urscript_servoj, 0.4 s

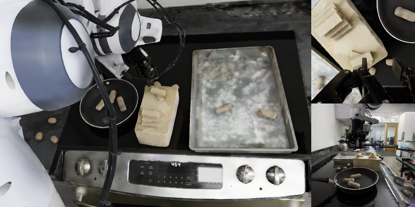R joints 14 21 -10 -118 2 140 45, 594 34 153, 2 -4 -100, 68 74 -2, 47. Camera -4 -208 872, 56 22 -80, 14 -98 -17
servoj([0.2383, 0.3681, -0.1739, -2.0676, 0.0353, 2.4507, 0.7777])
rq_move(119)

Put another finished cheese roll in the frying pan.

servoj([0.0682, 0.3756, -0.2423, -2.0610, 0.1259, 2.4280, 0.6606])
rq_move(120)
